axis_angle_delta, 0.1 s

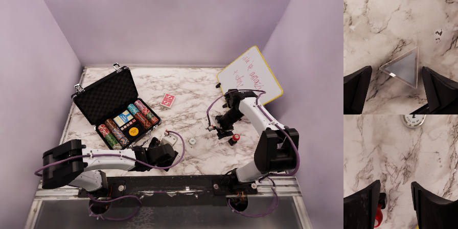R 230 -237 96, -18 45 -88, 93 37 0, 48. L 141 30 25, 52 -36 -78, -58 -81 -2, 77. Camera -135 12 889, 51 -3 -86, -2 -100 2

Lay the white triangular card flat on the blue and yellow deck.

right position: 0.0 0.0 0.0; rotation: -0.07 -0.59 0.80 0.1; gripper: 4.7
left position: -0.1 0.0 -1.0; rotation: -0.97 0.21 -0.13 0.5; gripper: 7.8
